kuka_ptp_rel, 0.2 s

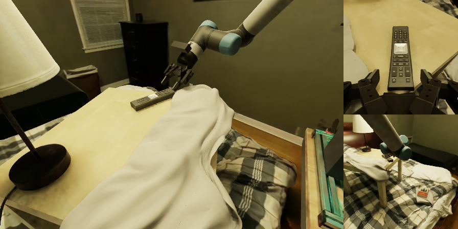R joints -193 -51 102 -147 -42 -81, 690 162 51, 24 71 -67, 94 -33 0, 70. Camera 316 667 335, 48 -66 -57, -82 -57 -3

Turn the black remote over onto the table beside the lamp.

PTP_REL {A1 0.17, A2 0.52, A3 -0.12, A4 -0.58, A5 -0.02, A6 0.25}
GRIP(70.0)
